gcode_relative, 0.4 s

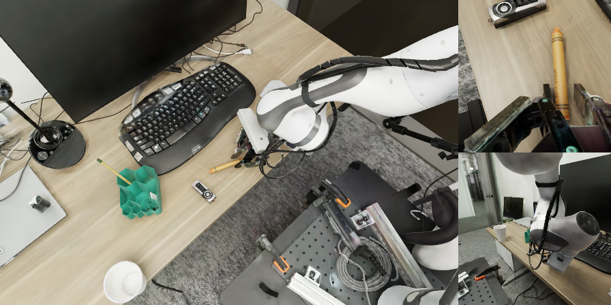R 586 33 18, 19 59 -78, 95 -31 -1, 31. Camera 309 311 857, 34 -30 -89, -64 -77 1

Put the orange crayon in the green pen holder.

G91 G1 X0.1 Y0.8 Z16.1 A-0.1 B-0.2 C0.2 S0.1
